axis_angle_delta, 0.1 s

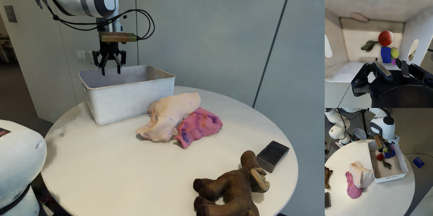R 527 131 163, 2 6 -100, -84 54 2, 68. Camera -61 -360 353, 83 33 -44, 38 -92 3

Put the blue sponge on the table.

position: -3.6 -1.8 -5.6; rotation: 0.70 -0.72 0.06 6.2; gripper: 6.7
